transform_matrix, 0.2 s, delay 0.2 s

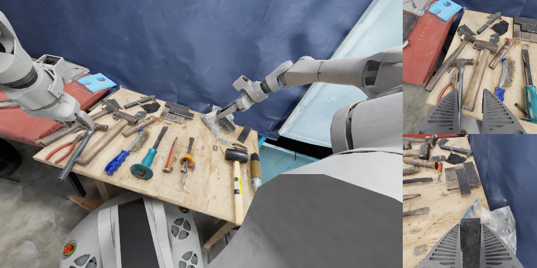R 410 -478 103, 39 34 -85, 69 -73 3, 41. L 362 110 155, 39 -15 -91, -37 -93 0, 55. Base. Head -27 47. Camera -114 -3 577, 58 -44 -68, -40 -89 23
right matrix: 0.609 0.688 0.395 0.410 0.599 -0.725 0.339 -0.478 0.519 0.031 -0.854 0.103; gripper: 0.041
left matrix: 0.844 -0.370 0.388 0.362 -0.337 -0.929 -0.154 0.110 0.418 -0.001 -0.909 0.155; gripper: 0.055
base: 0.000 0.000 0.000
head: -0.478 0.825

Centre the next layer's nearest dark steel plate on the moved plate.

right matrix: 0.615 0.675 0.408 0.404 0.585 -0.737 0.339 -0.497 0.530 0.031 -0.848 0.108; gripper: 0.000
left matrix: 0.844 -0.369 0.389 0.362 -0.337 -0.929 -0.152 0.110 0.417 -0.002 -0.909 0.155
head: -0.479 0.823
